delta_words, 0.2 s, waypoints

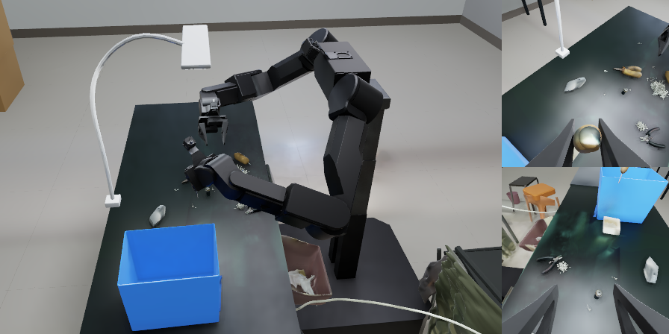R -126 862 1417, 17 43 -89, -98 -5 -21, 59. L -169 783 1100, -52 57 63, 71 -12 70, 25. Camera 1056, 0 56 83, 100 0 0

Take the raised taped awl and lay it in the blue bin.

R left 1 away 15 tipaway 3 tipleft 2 open 1 L left 2 up 5 near 28 tipnear 3 ccw 5 tipright 1 close 25
